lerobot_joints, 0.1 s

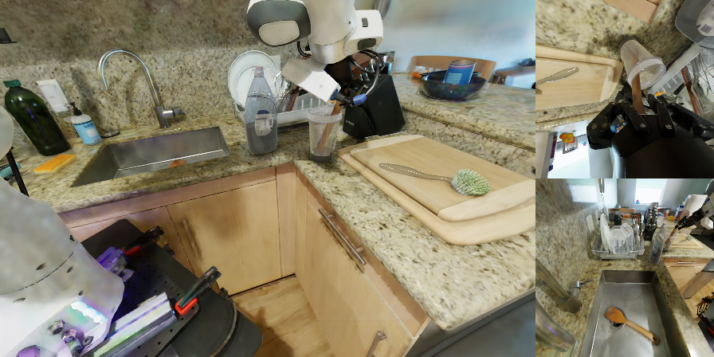R joints -22 10 3 -121 61 160 -53, 657 -212 361, 67 9 -74, 23 92 32, 49. Camera 53 -431 516, 65 53 -55, 59 -80 -7
{"j1.pos": -21.8, "j2.pos": 9.9, "j3.pos": 3.2, "j4.pos": -121.0, "j5.pos": 61.0, "j6.pos": 159.8, "j7.pos": -52.5, "grip.pos": 55}

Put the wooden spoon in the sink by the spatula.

{"j1.pos": -21.1, "j2.pos": 11.6, "j3.pos": 2.9, "j4.pos": -119.3, "j5.pos": 59.0, "j6.pos": 160.9, "j7.pos": -49.8, "grip.pos": 10}
